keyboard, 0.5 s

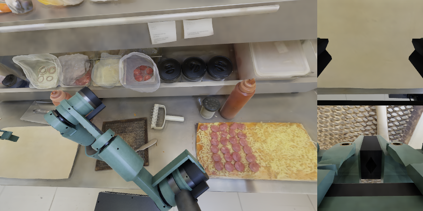R -237 571 113, 0 100 -1, 36 -1 -93, 0. L -722 517 170, -1 100 0, 100 1 -5, 75. Camera 624, -7 85 52, 100 8 0

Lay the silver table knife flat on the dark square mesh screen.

R> d25 r2 w6 q1 z24
